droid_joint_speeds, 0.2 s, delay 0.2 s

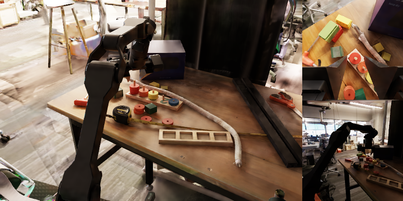R joints 11 131 126 -62 -16 -32, 513 153 74, 32 34 -88, 73 -68 0, 43. Camera -299 -334 519, 77 40 -50, 46 -89 0

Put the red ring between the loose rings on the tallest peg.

[-0.10, -0.45, -0.69, 0.27, 0.11, 0.26, 0.50]
